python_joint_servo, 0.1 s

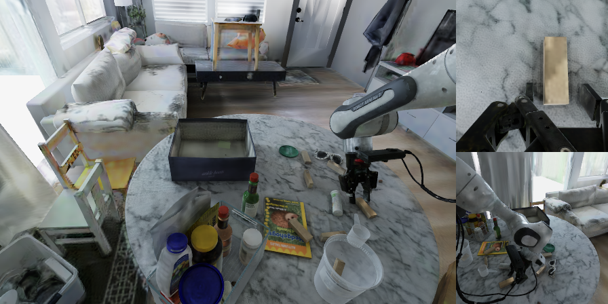R joints -18 42 -14 -99 9 106 -9, 427 -252 14, -50 28 -82, 47 88 1, 55. Camera 371 443 586, 57 -55 -61, -66 -75 5
arm.servo_j([-0.307, 0.738, -0.246, -1.733, 0.157, 1.852, -0.152])
arm.gripper.move(0.055)

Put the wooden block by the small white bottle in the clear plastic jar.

arm.servo_j([-0.305, 0.724, -0.249, -1.744, 0.153, 1.853, -0.152])
